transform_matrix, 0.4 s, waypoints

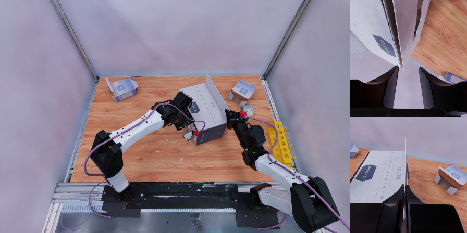R 355 -169 220, 94 35 8, 35 -94 0, 2. L 366 47 184, 47 -29 -83, -35 80 -48, 40. Camera -146 34 953, 53 5 -85, 6 -100 -2
right matrix: -0.077 0.346 0.935 0.355 -0.026 -0.938 0.345 -0.169 0.997 0.002 0.081 0.220; gripper: 0.002
left matrix: -0.809 -0.352 0.470 0.366 -0.519 0.803 -0.293 0.047 -0.274 -0.481 -0.832 0.184; gripper: 0.040

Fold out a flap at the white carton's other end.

right matrix: -0.077 0.344 0.936 0.355 -0.025 -0.939 0.343 -0.169 0.997 0.003 0.081 0.220; gripper: 0.000
left matrix: -0.815 -0.356 0.457 0.361 -0.501 0.830 -0.246 0.030 -0.291 -0.430 -0.855 0.181; gripper: 0.041
